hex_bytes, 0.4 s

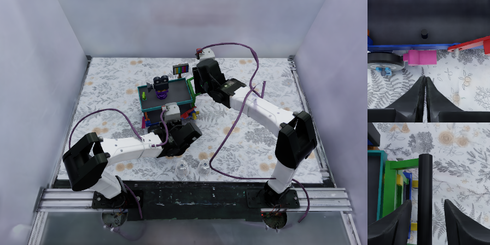R 66 727 615, -21 52 83, 97 -1 25, 33. L -64 819 462, -21 42 88, 98 2 22, 0. Camera 937, -1 86 50, 100 1 0

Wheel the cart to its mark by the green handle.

9237FC67E8077F6801A1686C8056CF8047F9803FFF
